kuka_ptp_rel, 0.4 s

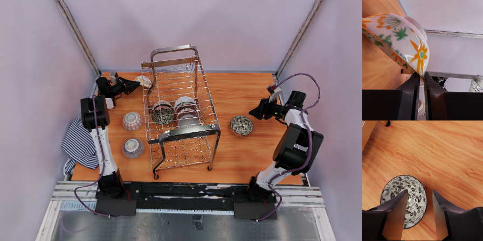R joints -25 95 61 -22 -56 -32, 378 -337 124, 63 62 -46, 55 -78 -29, 35. L joints 14 142 89 47 61 -86, 571 276 101, 68 -73 -7, 8 -2 100, 7. Camera -178 -5 961, 51 3 -86, 3 -100 -2

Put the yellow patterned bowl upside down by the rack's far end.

R: GRIP(35.9)
L: PTP_REL {A1 1.14, A2 -0.05, A3 -3.04, A4 1.96, A5 1.02, A6 1.00}
L: GRIP(7.4)
